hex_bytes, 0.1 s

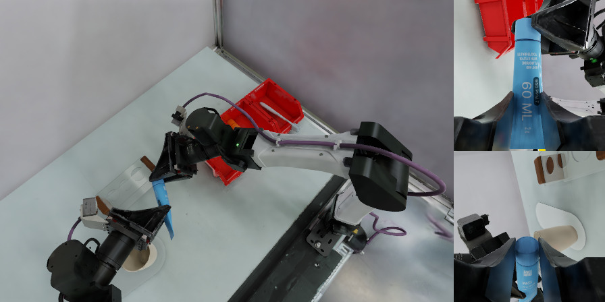R -176 575 186, -91 40 -11, 39 91 11, 28. L -157 571 101, 38 31 87, 32 -93 19, 29. Camera 764, -1 91 40, 100 1 0

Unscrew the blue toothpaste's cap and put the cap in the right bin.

8087F57FE8DF80982CFFF80380180675A7FD777FFF
